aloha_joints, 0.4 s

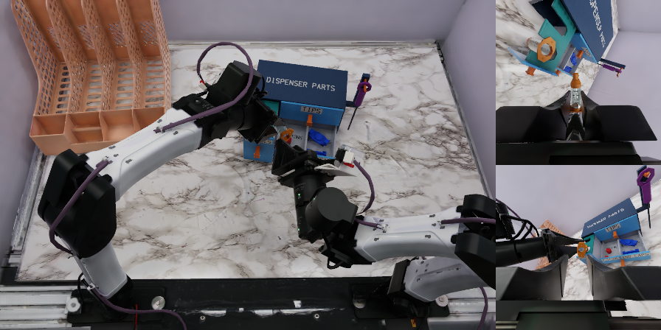R joints 66 77 25 64 63 28, 263 -67 212, 100 3 8, 7 -78 -62, 41. L joints -42 99 81 -26 1 -81, 340 -40 188, 54 -49 -68, 40 -57 72, 21. Camera -178 32 917, 50 -1 -87, -2 -100 1
[-0.737, 1.720, 1.414, -0.445, 0.020, -1.419, 0.23, 1.147, 1.347, 0.434, 1.114, 1.104, 0.487, 0.45]

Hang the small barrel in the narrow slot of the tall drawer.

[-0.722, 1.703, 1.453, -0.532, 0.064, -1.529, 0.00, 1.147, 1.348, 0.434, 1.114, 1.097, 0.485, 0.46]
